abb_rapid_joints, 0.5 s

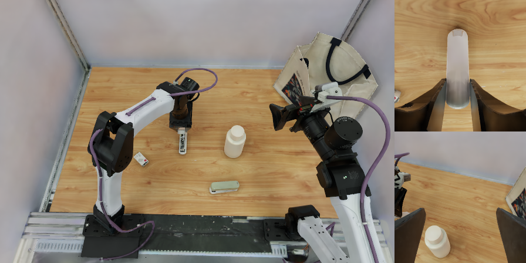R joints 9 38 52 -13 -12 3, 270 -227 376, 93 36 -1, 36 -93 -5, 92. L joints -33 114 94 -54 -8 -31, 350 87 97, 29 -2 -96, -1 -100 1, 29. Camera -174 10 970, 50 2 -86, 2 -100 -1
T_ROB_R: MoveAbsJ [9.1,38.5,52.4,-13.4,-11.8,2.9], vmax, fine, tool0;
T_ROB_R: g_MoveTo 91.6;
T_ROB_L: MoveAbsJ [-33.0,114.2,93.5,-53.7,-8.4,-30.9], vmax, fine, tool0;
T_ROB_L: g_MoveTo 28.5;

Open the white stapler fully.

T_ROB_L: MoveAbsJ [-29.4,128.4,115.7,-75.8,-1.0,-27.4], vmax, fine, tool0;
T_ROB_L: g_MoveTo 17.5;
